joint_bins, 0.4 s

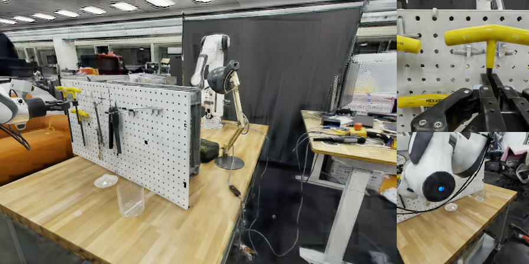R joints 36 28 14 -119 -126 107 -32, 604 403 321, 100 -6 0, -6 -100 0, 7. Camera 141 -476 473, 83 47 -31, 50 -87 2

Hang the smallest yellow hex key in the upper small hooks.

127 128 129 128 128 128 128 0
